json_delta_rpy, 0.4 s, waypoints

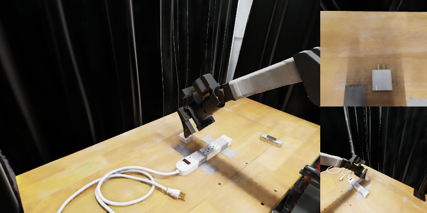R 585 -12 75, 64 -1 -77, -1 -100 1, 74. Camera 153 521 543, 68 -57 -47, -64 -77 1

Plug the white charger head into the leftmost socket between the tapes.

{"arm": {"position": {"x": 13.0, "y": -10.0, "z": -17.5}, "rotation": {"roll": 0.3, "pitch": -1.4, "yaw": 1.0}}}
